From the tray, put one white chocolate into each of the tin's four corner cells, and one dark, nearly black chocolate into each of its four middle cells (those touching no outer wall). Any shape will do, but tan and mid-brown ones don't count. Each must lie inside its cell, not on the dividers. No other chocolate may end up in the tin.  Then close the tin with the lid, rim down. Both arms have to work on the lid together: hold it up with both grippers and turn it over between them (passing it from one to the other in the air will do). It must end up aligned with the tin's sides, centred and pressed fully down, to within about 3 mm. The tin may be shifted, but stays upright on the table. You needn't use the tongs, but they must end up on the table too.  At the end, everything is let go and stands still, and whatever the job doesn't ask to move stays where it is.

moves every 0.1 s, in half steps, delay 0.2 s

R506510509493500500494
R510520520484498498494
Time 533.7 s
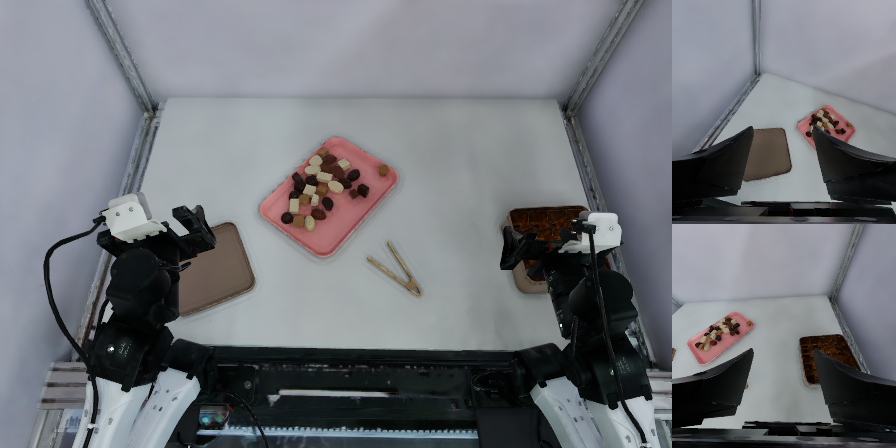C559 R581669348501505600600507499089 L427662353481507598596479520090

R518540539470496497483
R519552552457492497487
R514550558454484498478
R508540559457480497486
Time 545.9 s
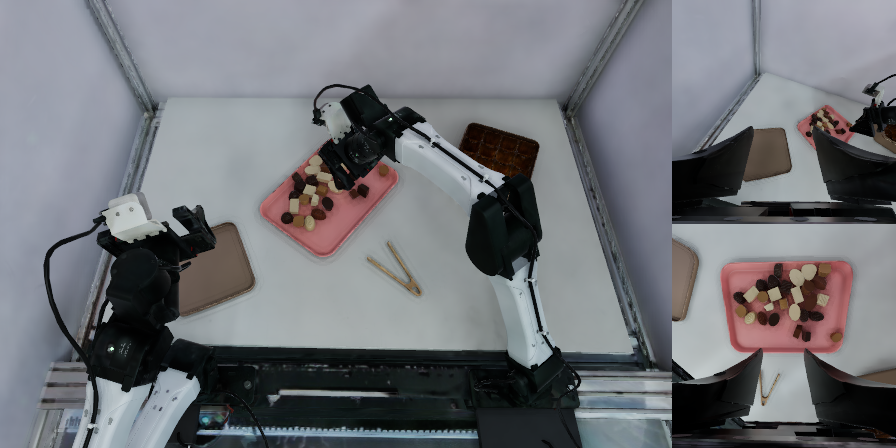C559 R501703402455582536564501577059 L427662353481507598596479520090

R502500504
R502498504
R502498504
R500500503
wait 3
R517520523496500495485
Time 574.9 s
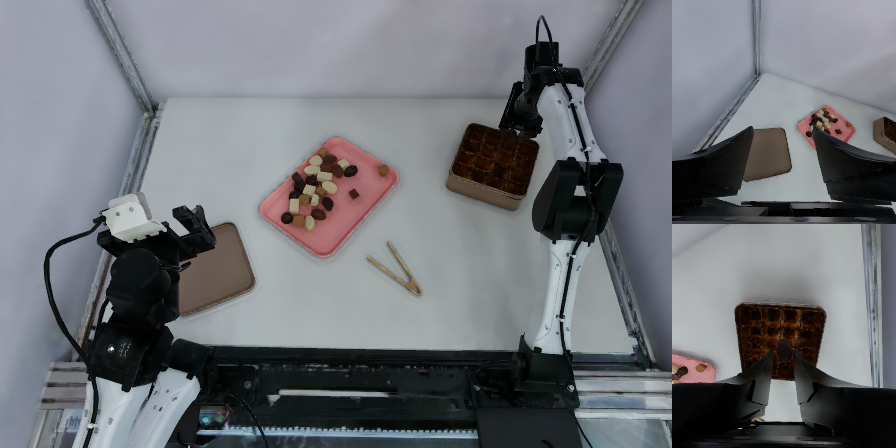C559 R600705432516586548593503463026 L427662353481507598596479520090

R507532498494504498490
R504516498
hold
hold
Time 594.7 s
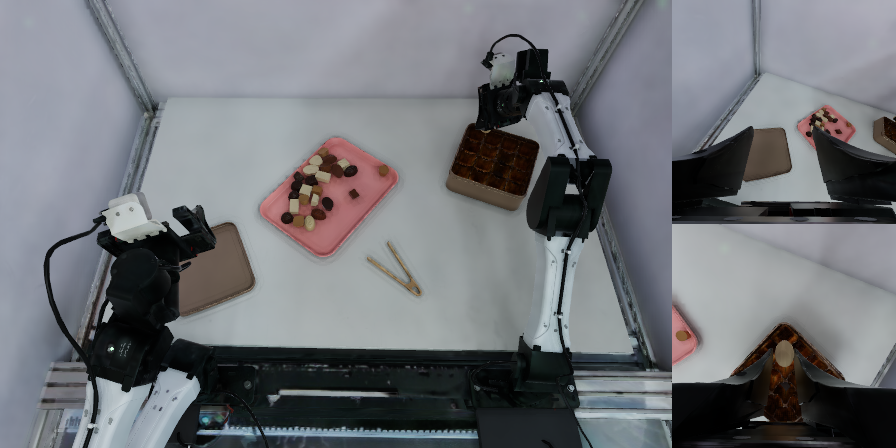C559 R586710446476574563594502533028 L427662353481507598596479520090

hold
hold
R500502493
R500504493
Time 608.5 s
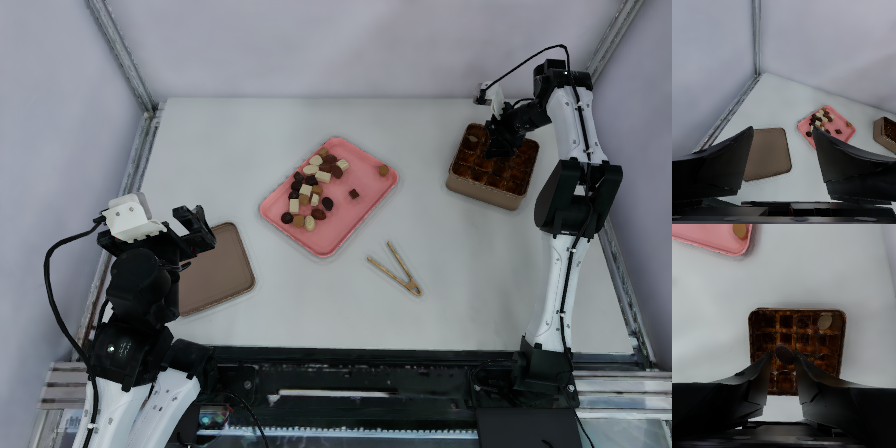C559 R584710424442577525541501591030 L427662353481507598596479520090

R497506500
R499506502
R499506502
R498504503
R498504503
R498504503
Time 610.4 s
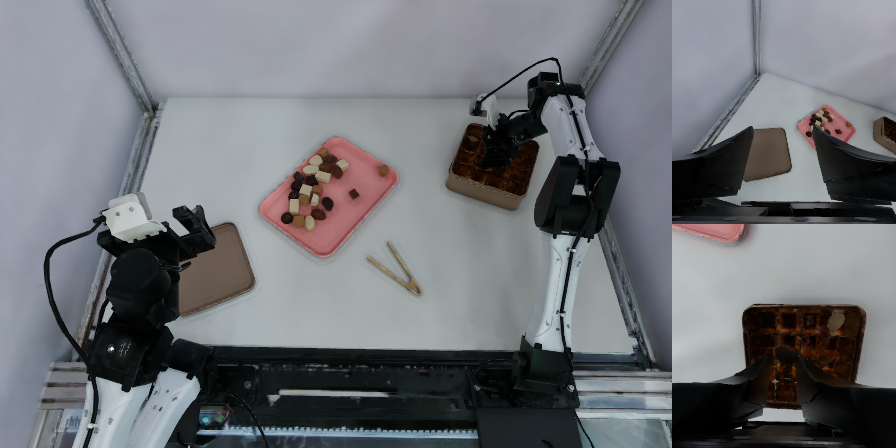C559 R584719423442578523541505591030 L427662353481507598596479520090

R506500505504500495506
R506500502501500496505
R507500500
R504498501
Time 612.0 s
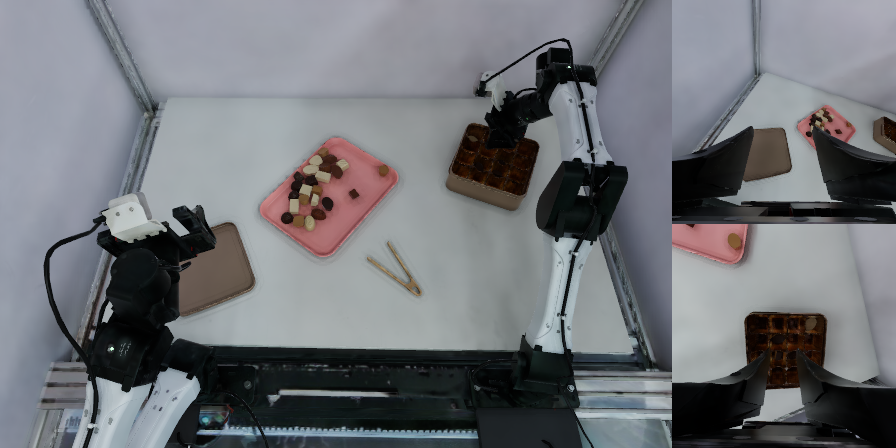C559 R581704425444577531541493591036 L427662353481507598596479520090

R327476470
R338468482509502504500
R343478482508504503500
R342488480503504502500
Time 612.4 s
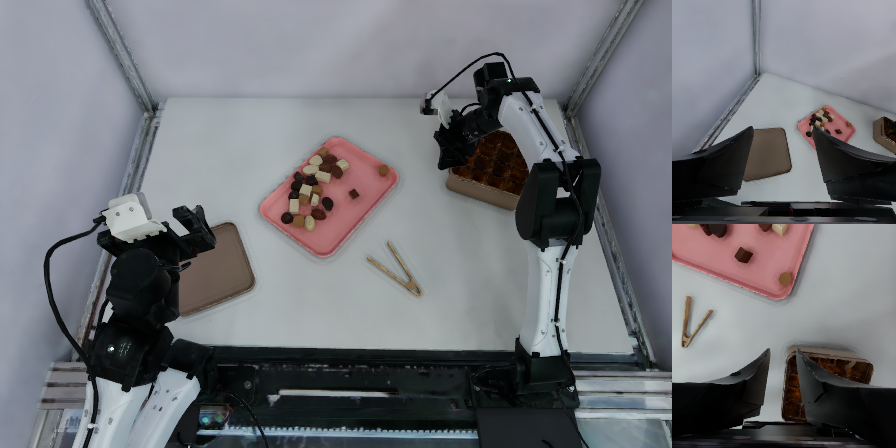C559 R552707415441578518533503594036 L427662353481507598596479520090

R340496476500504503500
R337496474500504503500
R337496474500504503500
R337498480500504503500
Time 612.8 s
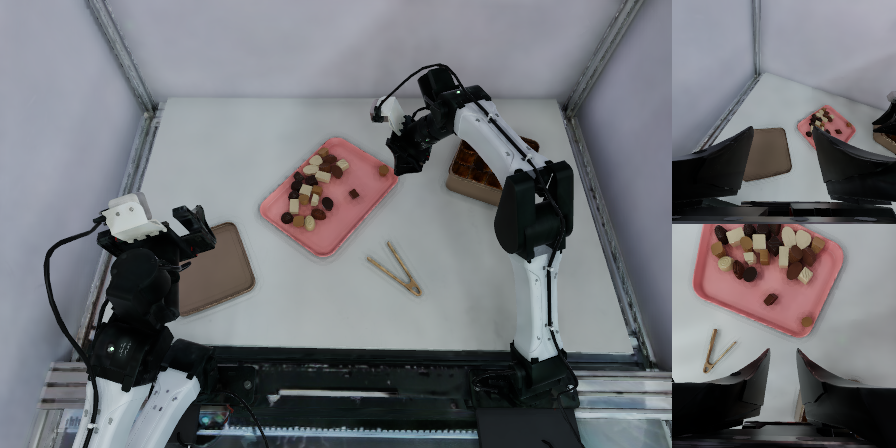C559 R526705409440578517529501596036 L427662353481507598596479520090

R341516485
R348544485496506502500
R382584486493506500494
R408604496496506499494
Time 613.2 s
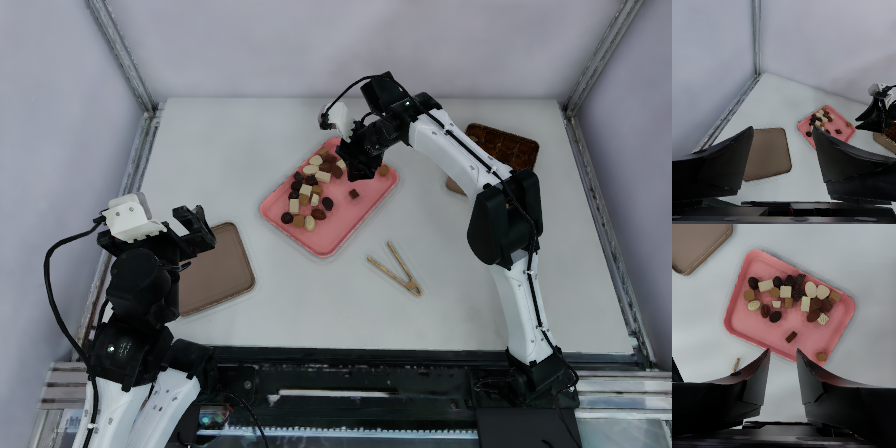C559 R500702403438577517525499597036 L427662353481507598596479520090

R439602504497508500495
R457592510500508500500
R474568515499508502500
R483550512500506500500
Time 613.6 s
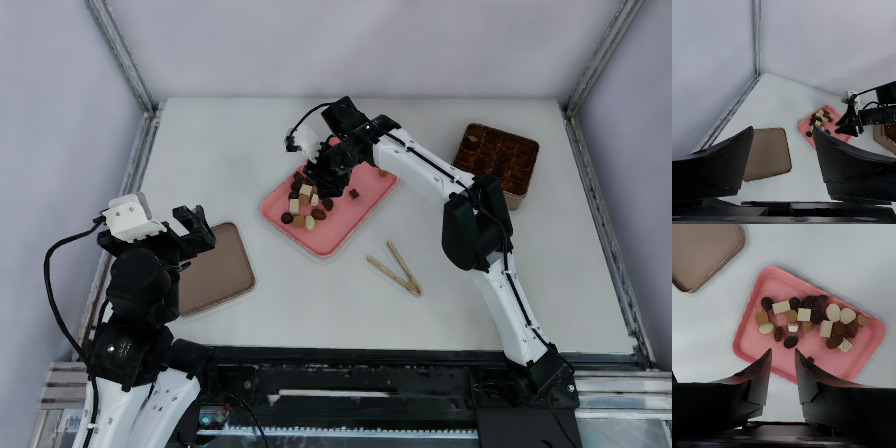C559 R486713399439578514524501597030 L427662353481507598596479520090

R487534510
R489530504
R490530503
R490530503
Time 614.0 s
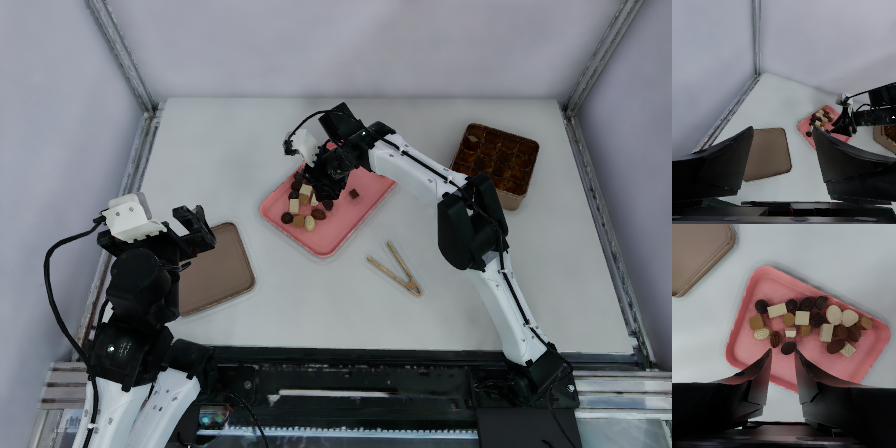C559 R485717401439578516526501597030 L427662353481507598596479520090

R492530501
R494526498
R498512499
hold
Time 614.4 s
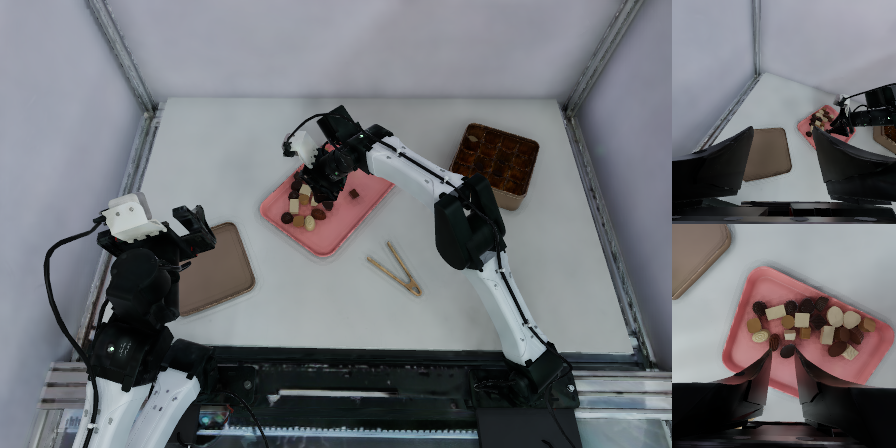C559 R484720401439578516527501596030 L427662353481507598596479520090

R502494501
R502494501
R502494501
R502494501
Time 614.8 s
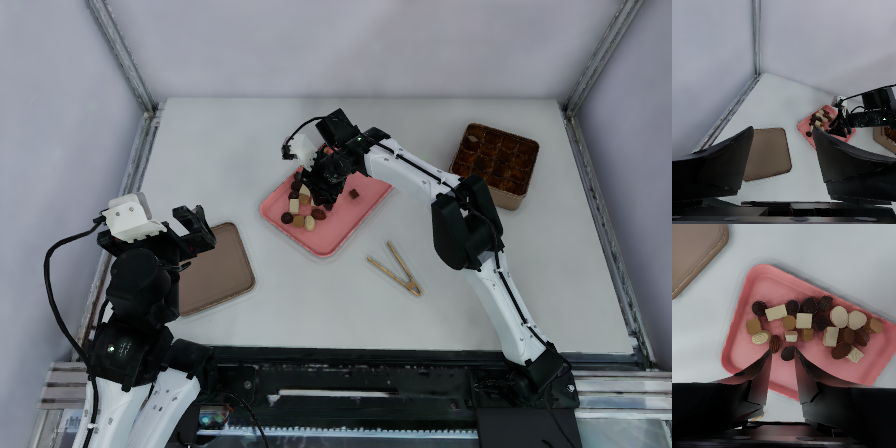C559 R484722401440578516527502596030 L427662353481507598596479520090

R502494501
R502494501
R502494501
R502496501
R502496501
R500494500
R500494500
R500496500
R500496500
R500496500
R500496500
R495498506
R490500510500500503500
R481506518
R477520520
R480538517493498500500
R486546509490498497500
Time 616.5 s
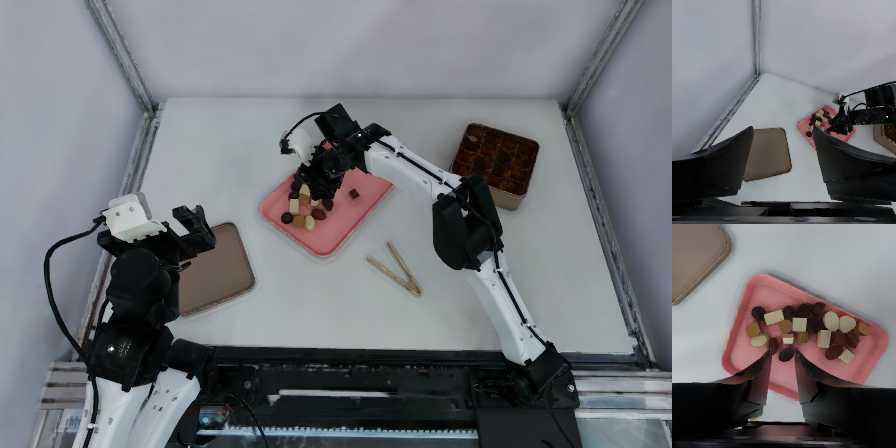C559 R482718404438576518527499596030 L427662353481507598596479520090

R494544498490498497500
R497538490491498498500
R498540489493498500500
R500550490493498500500
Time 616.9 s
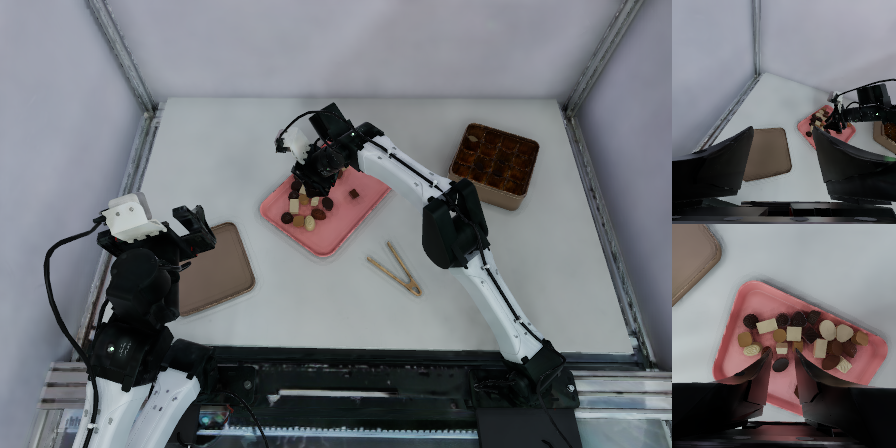C559 R480722407438577518527500596030 L427662353481507598596479520090

R498552493
R495546496
R491534498
R493530500
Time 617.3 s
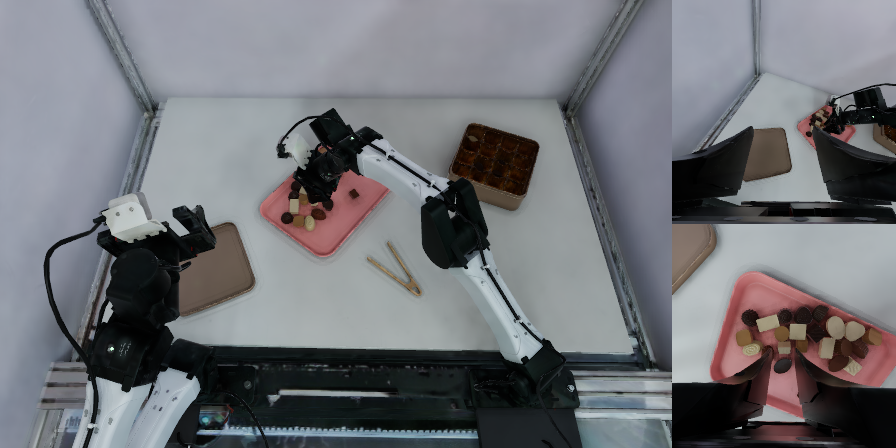C559 R481726405440578516527502596030 L427662353481507598596479520090

R493522500
R493522500
R492522497
R492522497
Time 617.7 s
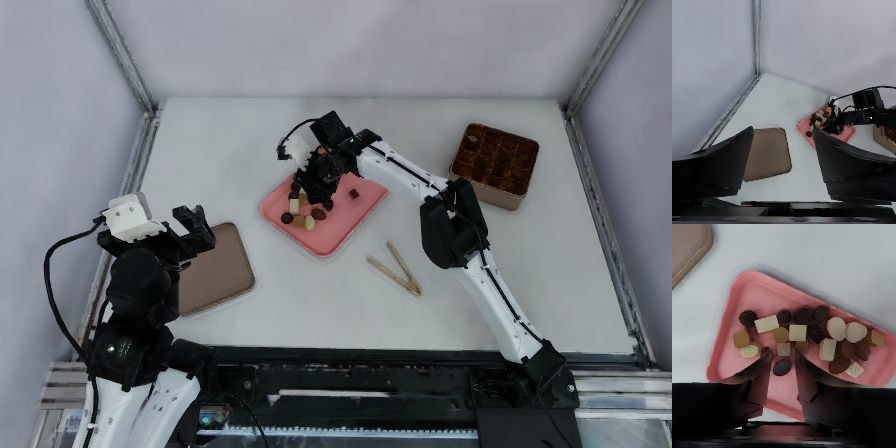C559 R480727406439578516527501596030 L427662353481507598596479520090

R494522495
R496524495
R499518494
R501508496
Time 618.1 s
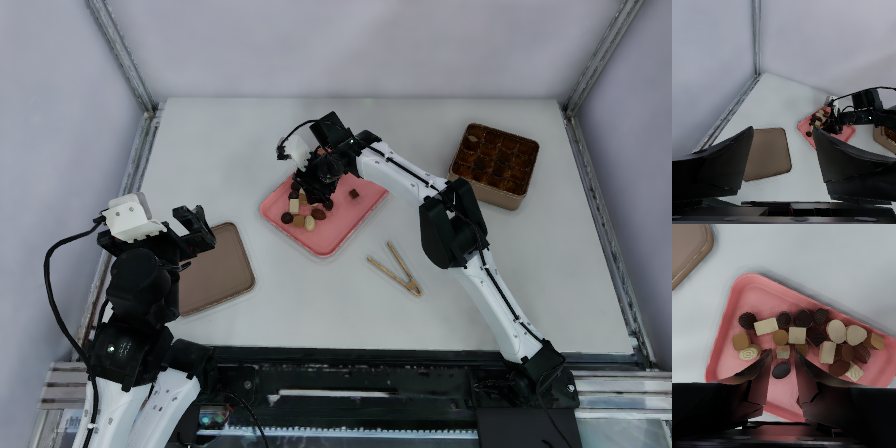C559 R480728406438577516527501596030 L427662353481507598596479520090

hold
R500494500
R499490502
R499488502
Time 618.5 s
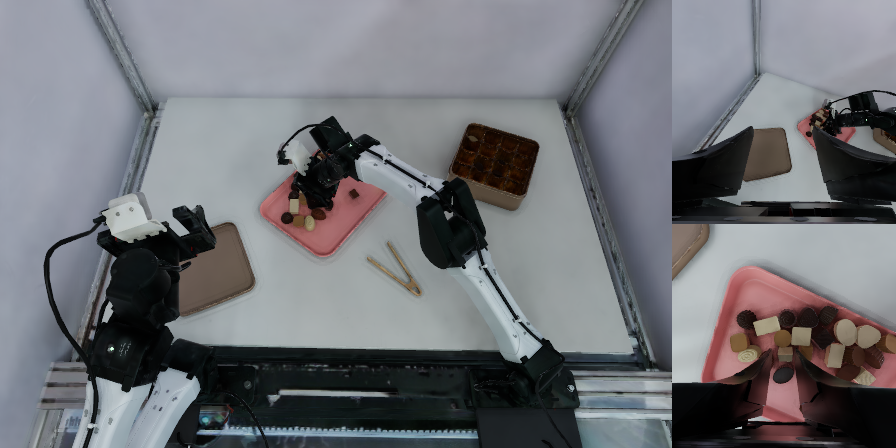C559 R480731405439578514526503596030 L427662353481507598596479520090

R499488502
R499488502
R499490502
R500490503
R500490503
R500490503
R499490502
R499490502
R499490502
R499490502
R499490502
R500490503502500501470
R500490503502500501470
R499490502502500501479
R499492502502500501479
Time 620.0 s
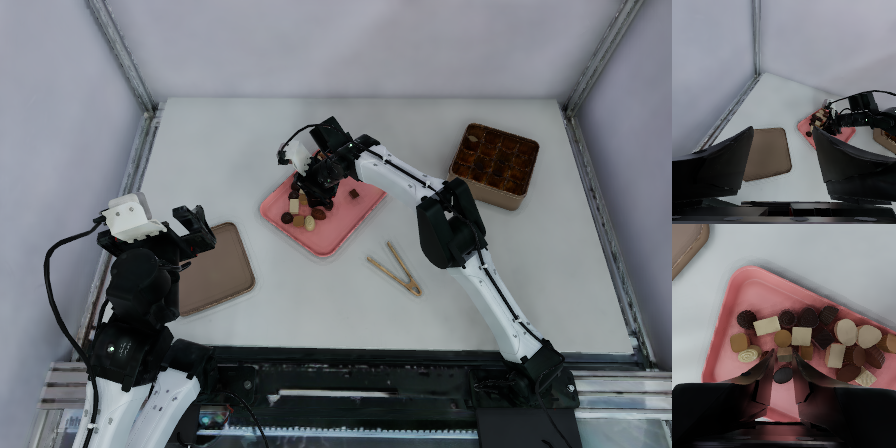C559 R480731405439578514526504596021 L427662353481507598596479520090

R499492502502500501480
R499492502
R499492502
R499470502
R500448500
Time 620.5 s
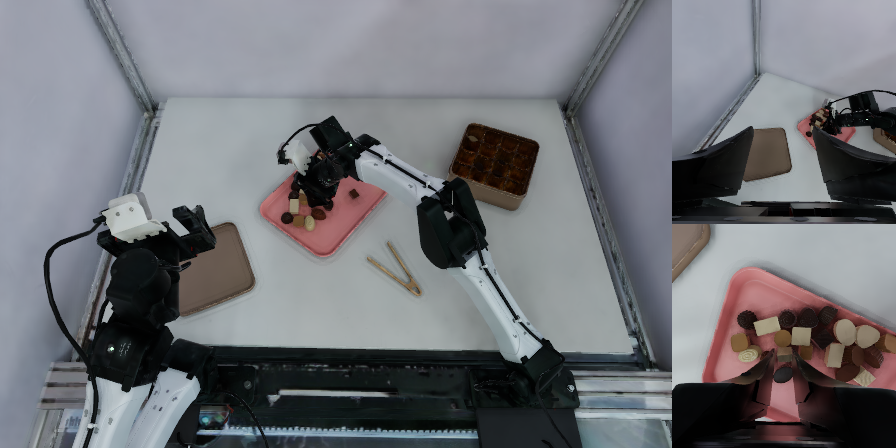C559 R480731405438577514526503596021 L427662353481507598596479520090

R500424500
R502410497
R516416492497500498490
R531436486494500495490
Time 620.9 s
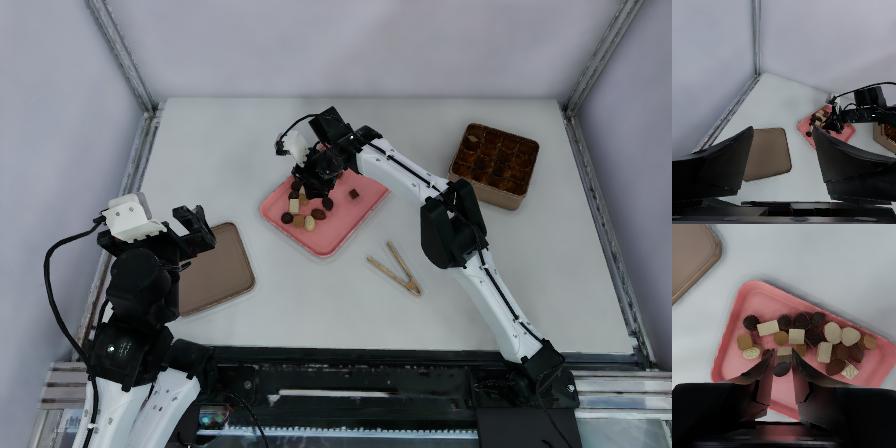C559 R478721407436575517526501596021 L427662353481507598596479520090

R554476478489502492490
R568486479488502493490
R594482488491504496490
R608472504
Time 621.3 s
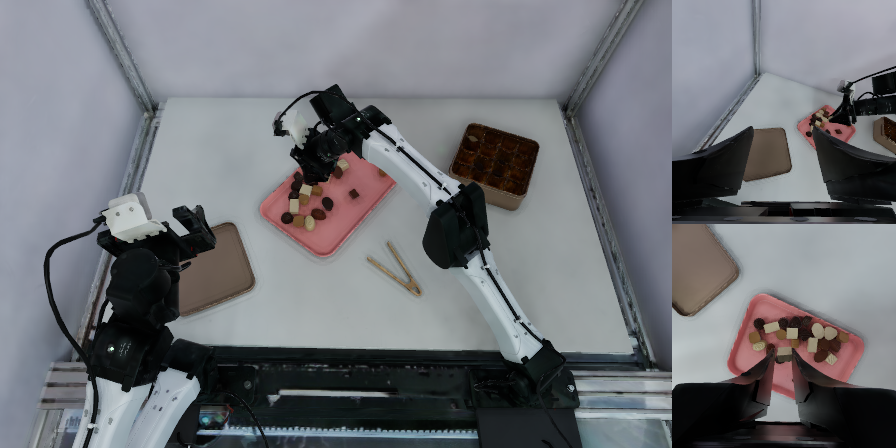C559 R480708406436574518527500596021 L427662353481507598596479520090

R630486511500502497490
R644502511501502496490
R654518509499500492490
R658524504497500490490
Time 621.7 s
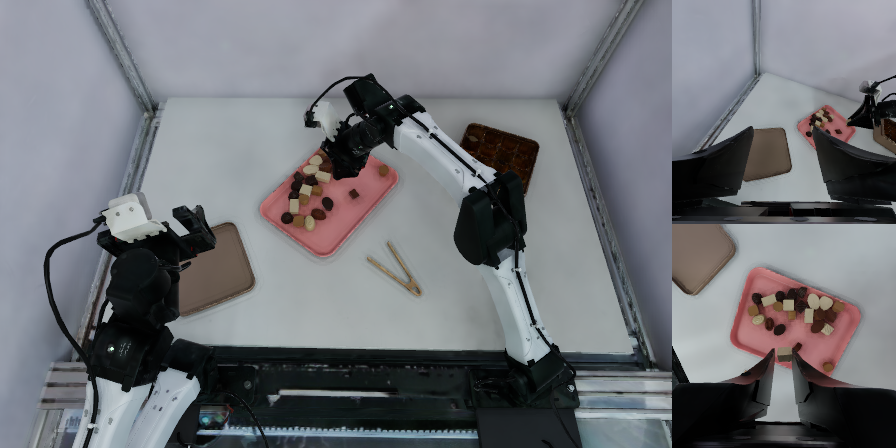C559 R498702405438576518531503595021 L427662353481507598596479520090

R655522504497498490490
R656522496496496489490
R658522490493496490490
R659526482491496488490
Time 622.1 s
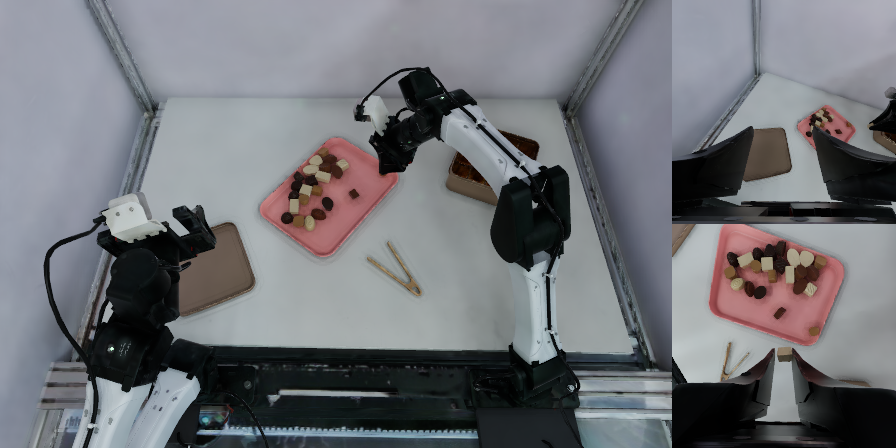C559 R524701407442578522536500593021 L427662353481507598596479520090

R660528478488496489490
R659530475486496489490
R658530474484494491490
R657530471483494490490
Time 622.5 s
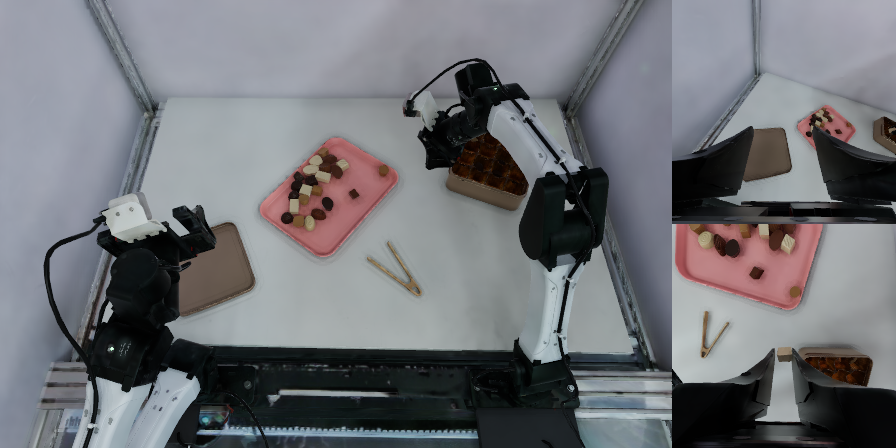C559 R550700409446580526540497592021 L427662353481507598596479520090

R655526474484494491490
R651526479485494494490
R637550478482494494490
R625578477476494495490
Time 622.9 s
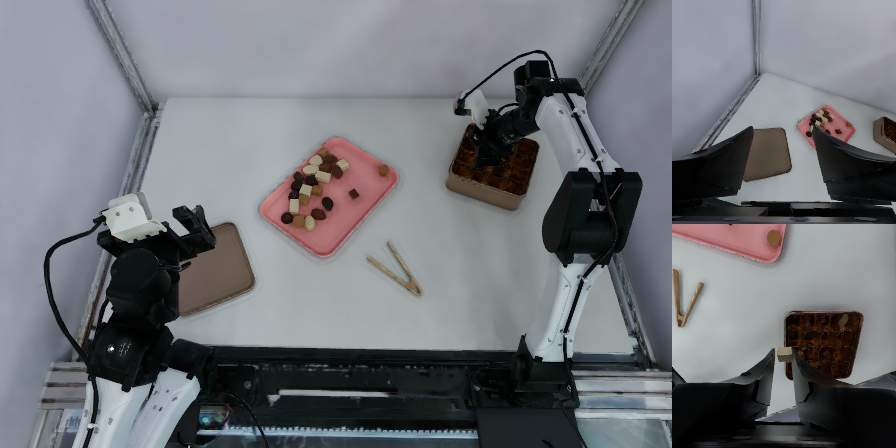C559 R576698409452583528543495590021 L427662353481507598596479520090

R591594473474494498490
R565592477476492499490
R533572480479492502490
R513558482482492501490
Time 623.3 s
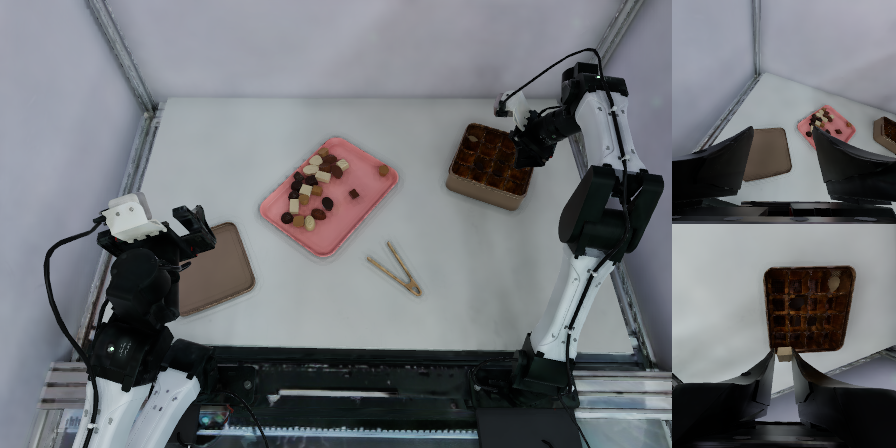C559 R596702408456585528545494589021 L427662353481507598596479520090

R504548485483494502490
R500546483483496502490
R500546483483498502490
R500548483482498504490
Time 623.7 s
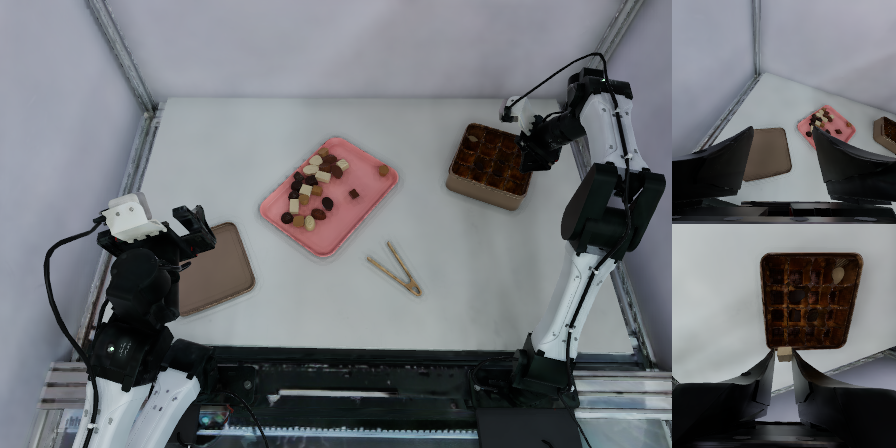C559 R599704408456586526543494590021 L427662353481507598596479520090

R500544483483498502490
R501536486486498502490
R502516491493500500490
R504500495
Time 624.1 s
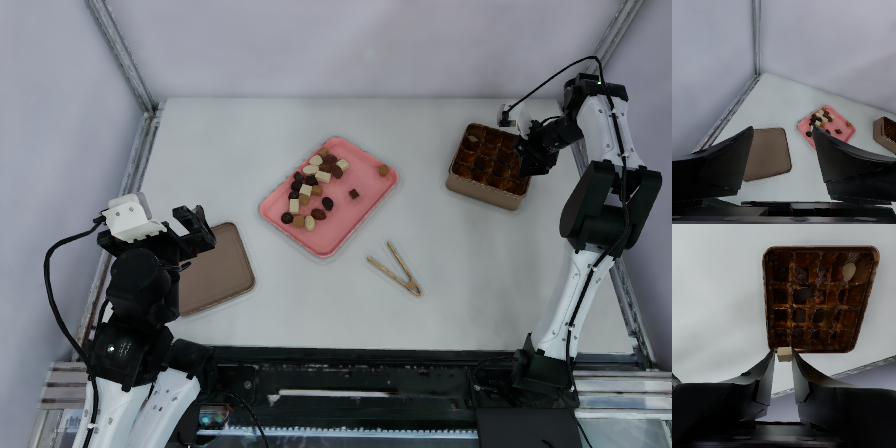C559 R599709407454586521542500591021 L427662353481507598596479520090

R504494498
R504494501
R503494500
R502494501
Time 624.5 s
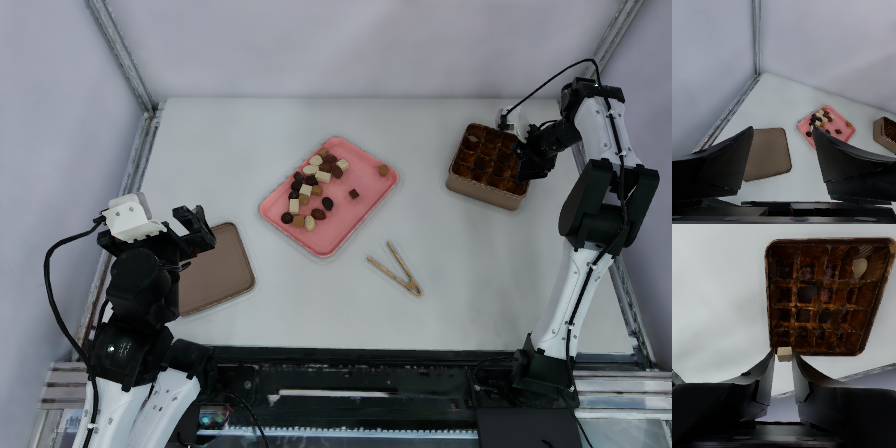C559 R599711406454587519541502591021 L427662353481507598596479520090

R502494501
R500494500
R500494500
R499494502
R500494500
R500494500
R500494500
R500494500
R500494500
R500494500
R500496500
hold
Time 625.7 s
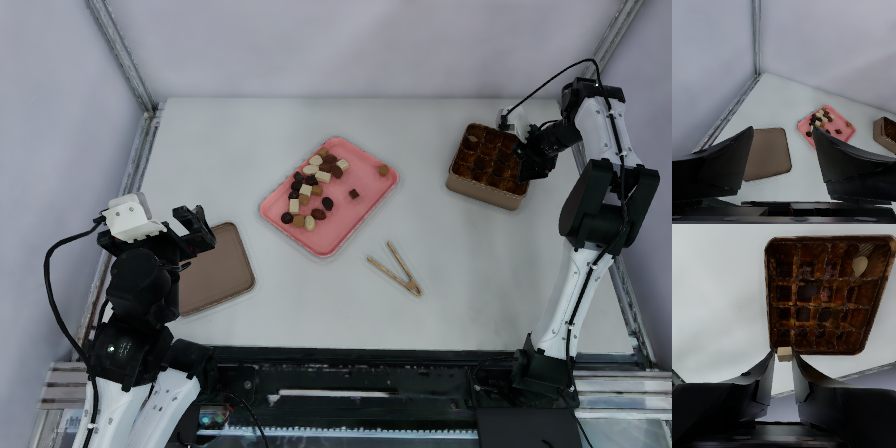C559 R599710406455587519541502591021 L427662353481507598596479520090

hold
hold
hold
hold
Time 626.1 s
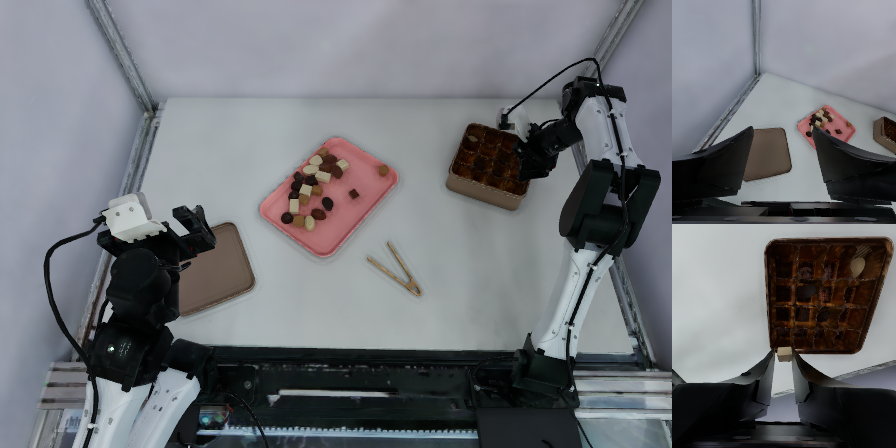C559 R599710406455587519542501591021 L427662353481507598596479520090

R500514497
R500528497
R501542498
R504550505
R504552511
R505554514
R505546514505500496490
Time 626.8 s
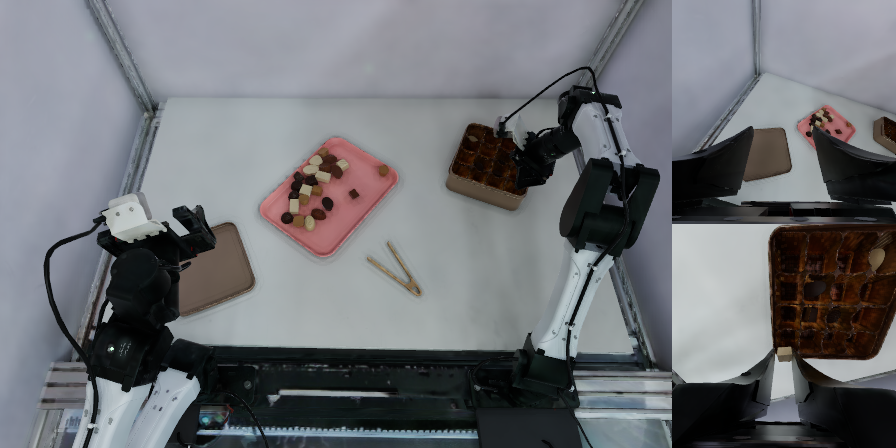C559 R599715404454587517542505591021 L427662353481507598596479520090

R505540516507500498490
R504528515505500496490
R503522512
R503516510503498500514
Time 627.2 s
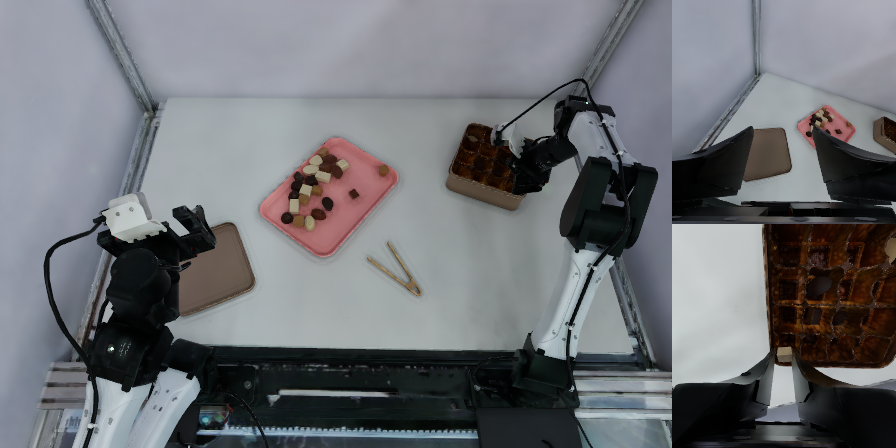C559 R599721404455587518542503591021 L427662353481507598596479520090

R501514508501500498506
R501514506500500500505
R499514504
R499514502
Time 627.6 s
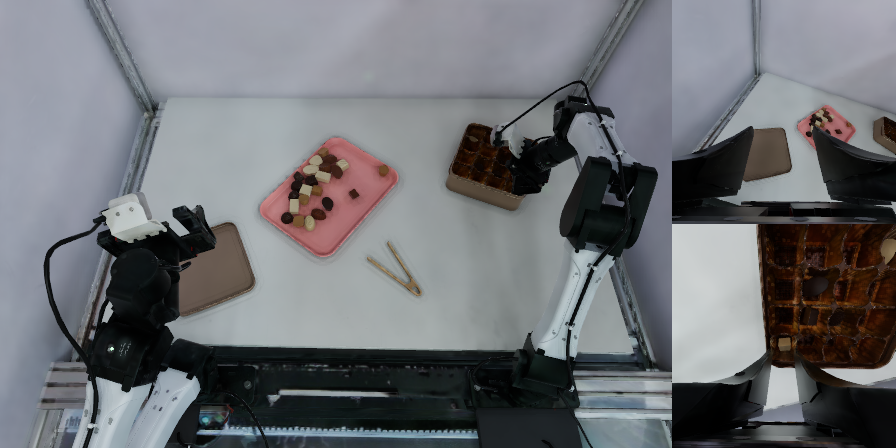C559 R599721405455587519542501591028 L427662353481507598596479520090

R498514499
R497514498
R498490499503500500500
R499464502510498497500
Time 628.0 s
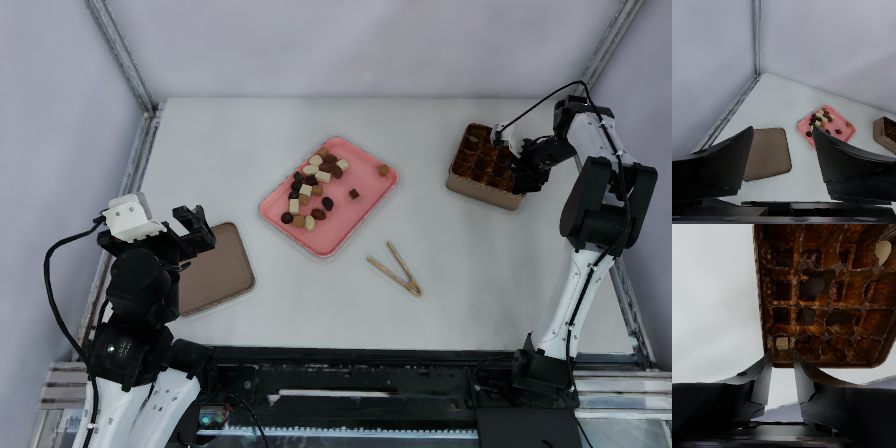C559 R600722406456587520542500591027 L427662353481507598596479520090

R499432504516500495500
R500400507525500494500
R500384510521500496500
R497382510513500500500
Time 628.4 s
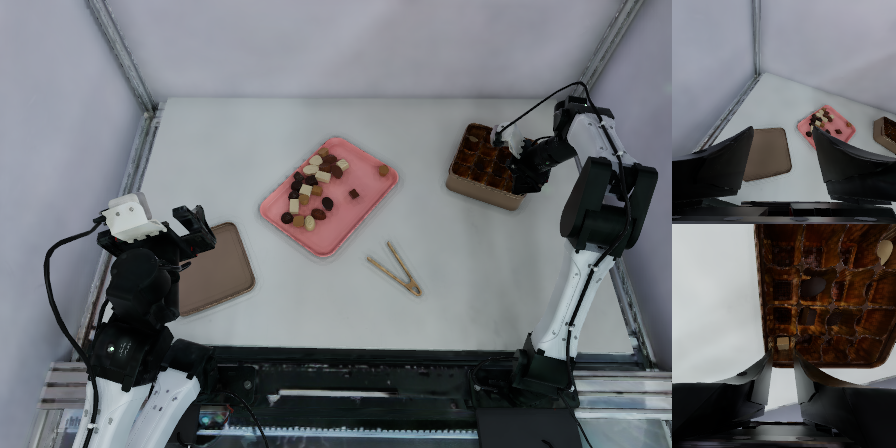C559 R600720406456587521542499591027 L427662353481507598596479520090

R456414505496510505500
R415448493482520511500
R366482479476532512500
R328488478480538510500
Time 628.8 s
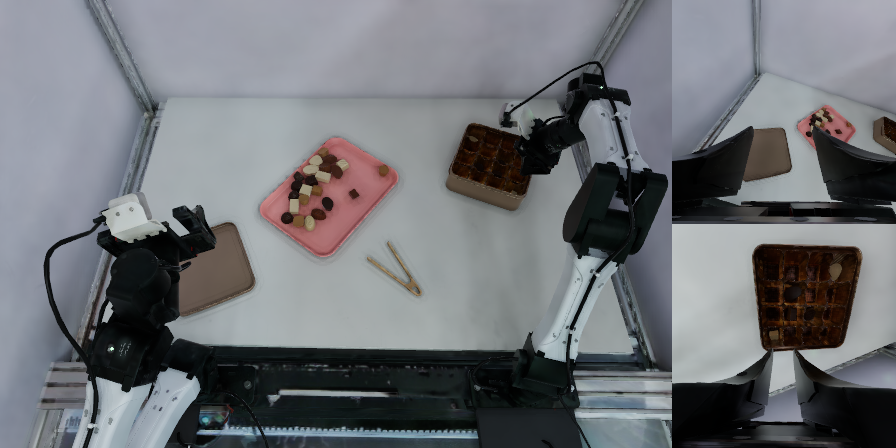C559 R599706409458586529544491589027 L427662353481507598596479520090

R320484482491546506500
R328464498504554501500
R338452515514558498500
R342454523516562499500
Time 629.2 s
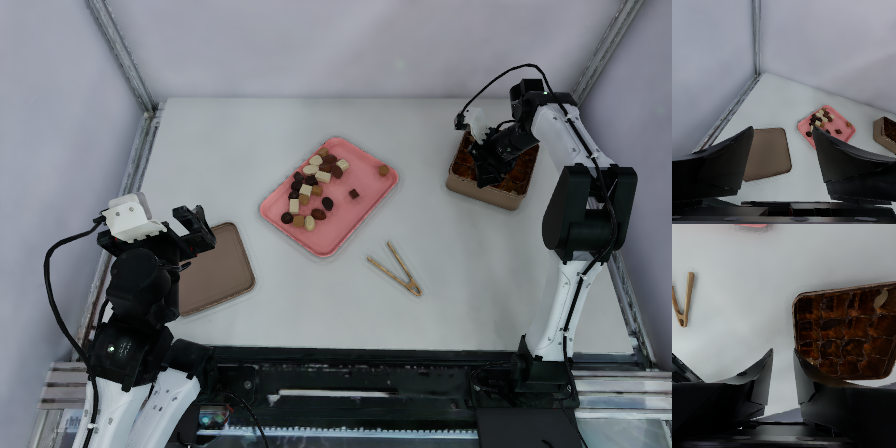C559 R573711403458589520554507584027 L427662353481507598596479520090

R340462522514562501500
R341470518512564501500
R342470516512564501500
R340472522512564501500
